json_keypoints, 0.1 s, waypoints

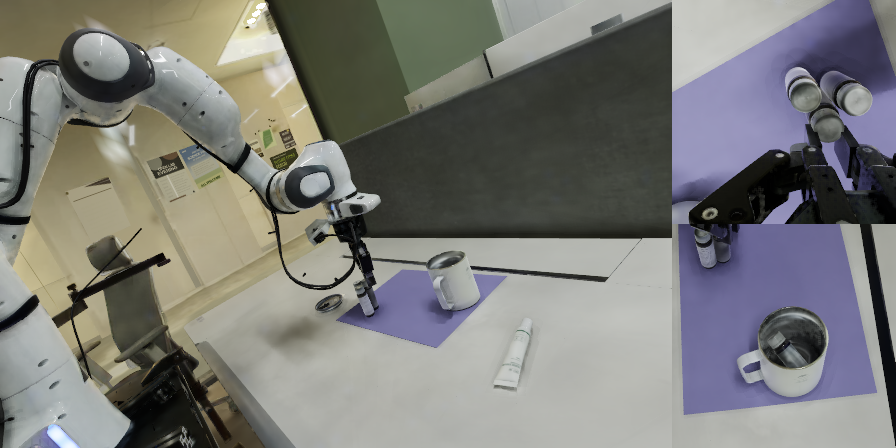R 613 38 80, -2 2 -100, 43 90 1, 19. Camera 180 -693 407, 48 86 -19, 77 -51 -39
{"arm": {"points": [615.9, 35.0, 200.4, 604.6, 20.2, 80.2, 621.2, 55.7, 80.7]}}

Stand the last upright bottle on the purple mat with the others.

{"arm": {"points": [620.1, 36.0, 197.8, 615.8, 27.3, 77.8, 624.3, 45.4, 77.8]}}
